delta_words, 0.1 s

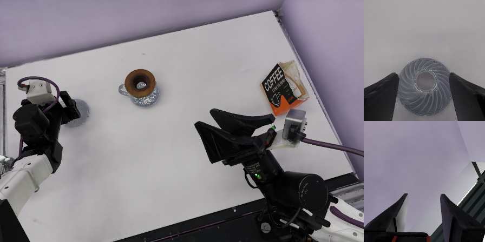R 55 426 149, -57 -32 76, -53 -56 -64, 56. L -392 694 297, -22 40 89, 97 0 24, 66. Camera 781, 0 95 32, 100 0 0

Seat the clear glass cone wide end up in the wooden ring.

R right 0 close 1 L right 0 close 40
